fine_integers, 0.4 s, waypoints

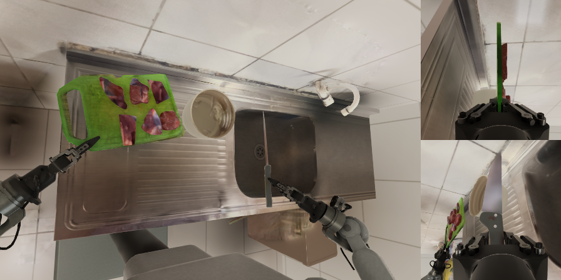R 242 -365 292, 55 68 -49, -5 -56 -83, 30. L 359 178 246, 66 -75 -2, 2 -1 100, 7. Camera 286 223 903, 12 -49 -86, 0 -87 50
24240,-36499,29242,-21066,3812,-6007,2972,35864,17816,24630,15167,5721,5503,705

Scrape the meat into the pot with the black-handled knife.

24282,-24137,32296,-18376,3062,-4785,0,40491,10194,25042,15184,4962,4847,0
